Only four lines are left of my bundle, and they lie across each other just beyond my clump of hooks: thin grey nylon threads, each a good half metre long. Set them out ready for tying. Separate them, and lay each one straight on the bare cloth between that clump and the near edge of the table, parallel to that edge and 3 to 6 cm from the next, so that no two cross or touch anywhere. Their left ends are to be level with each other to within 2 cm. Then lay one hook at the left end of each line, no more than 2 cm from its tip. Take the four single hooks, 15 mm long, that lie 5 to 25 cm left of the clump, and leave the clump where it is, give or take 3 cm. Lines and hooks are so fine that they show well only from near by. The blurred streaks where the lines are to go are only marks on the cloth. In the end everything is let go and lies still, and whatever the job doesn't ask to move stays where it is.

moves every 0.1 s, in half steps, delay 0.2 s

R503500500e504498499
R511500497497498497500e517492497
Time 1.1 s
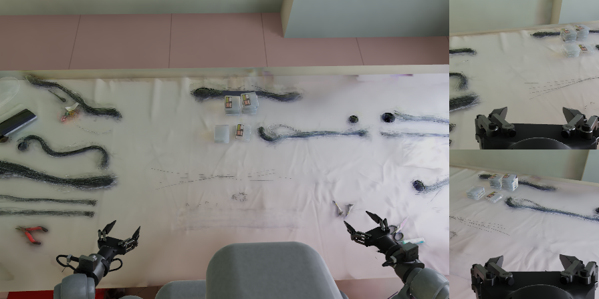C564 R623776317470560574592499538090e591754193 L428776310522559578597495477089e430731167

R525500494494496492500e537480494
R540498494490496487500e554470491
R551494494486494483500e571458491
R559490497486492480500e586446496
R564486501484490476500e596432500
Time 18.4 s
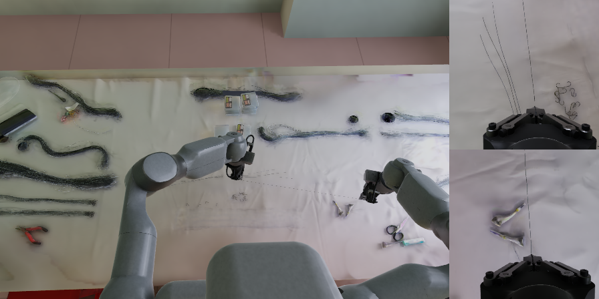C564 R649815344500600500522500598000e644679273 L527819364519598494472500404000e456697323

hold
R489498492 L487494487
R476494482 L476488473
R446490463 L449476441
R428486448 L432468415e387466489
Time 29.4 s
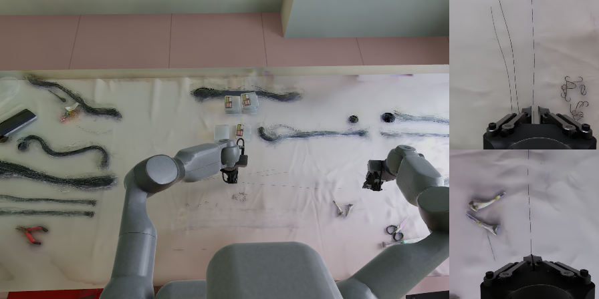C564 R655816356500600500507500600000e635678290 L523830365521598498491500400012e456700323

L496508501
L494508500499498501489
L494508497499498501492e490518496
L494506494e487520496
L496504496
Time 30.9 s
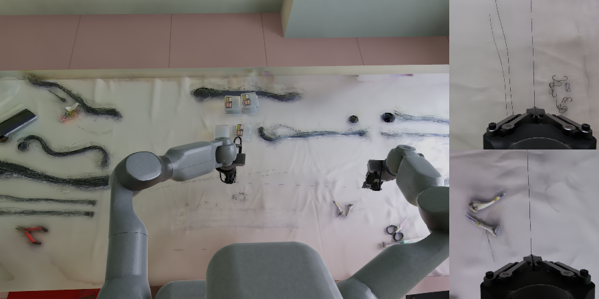C564 R654816356499600500507500600000e635678290 L521820362522598497492499400000e447696323

L493498507
L494498506
L494500506
L494500503
L496500501
hold
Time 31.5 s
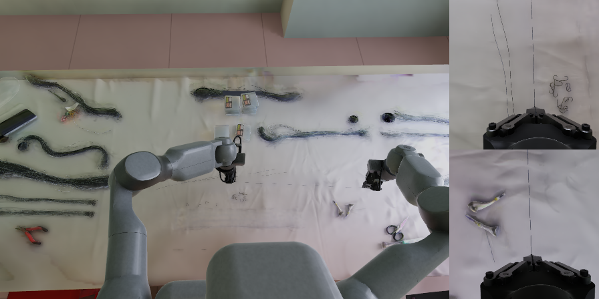C564 R654816356499600500506500600000e636676288 L520819362522598498492499400000e442694322

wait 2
R489496489 L486494489
R475492477 L473486476
R446484455 L448474445
R425478437 L429468421
R407484427500498500500 L415478401499498501500
R402492425500496500500 L412492393499496501500e415450469
R395500421500494503500 L412504384497496500500e424450466
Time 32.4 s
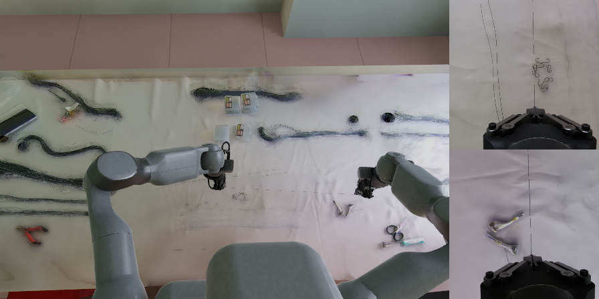C564 R640813345502600500506500600000e640673280 L505813350521598500494501400000e428689318

R385502422500492506500e525510443 L415502387497498500500
R385502420500492506500e521516450 L415504384496496499500
R382504420500492506500 L415506387496494499500
R395510427499492504500 L425512397496496499500e455464463
R409518432500494503500 L436516408499496499500e474462475
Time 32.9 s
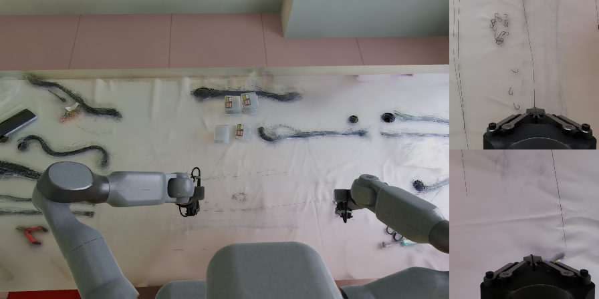C564 R616814325502600500501500600000e645672270 L479815325520598501501501400000e407681308

R433532445 L449528429
R445542453 L463540441
R462546462 L473544456e504512504
R465546465 L476544459e511510511
R473534473 L482534470
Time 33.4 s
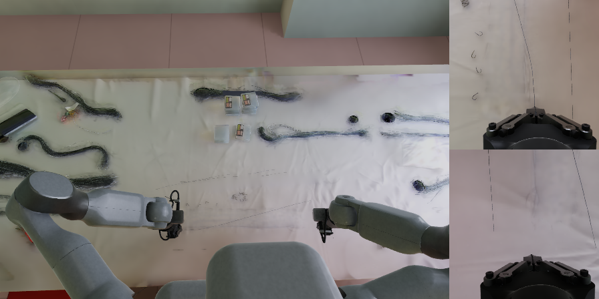C564 R601822314502600501499499600000e644675273 L466823309520598502503501400000e399679302

R480524480e485504535 L490524479
R489510492e489498523 L500510492
R496504493 L504502493e507498507
R497500497 L507500496e508496506
R496500499 L508500497
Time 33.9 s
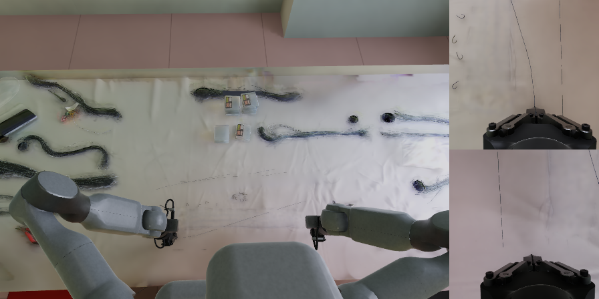C564 R598828310502600501499500600000e642677279 L462828305519598501503501400000e400681303

R496500499 L508498497
R496500499 L508498497
L507500499
L504500499
hold
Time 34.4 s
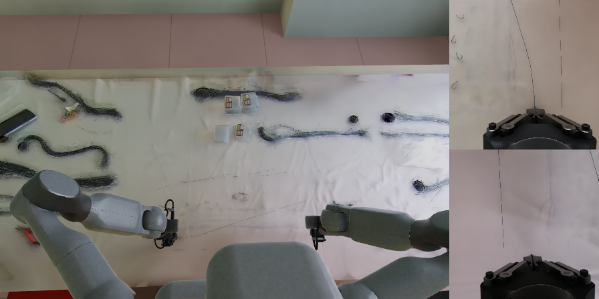C564 R598828310501600500498500600000e642677279 L463828305520598501503500400000e401681303

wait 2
R500488508499498501514
R501478516499498501507
R509462551501496499509
R510454572501492499500
R514458607504480499505
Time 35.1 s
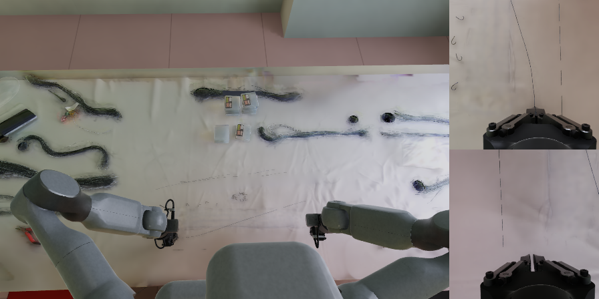C564 R598824312500600498497502600007e640675281 L463828305520598501503500400000e401681304

R516468626504472499500e458466562
R520476630503472497500
R520480624503472497500
R516488592503478497500
R511492562501486499500
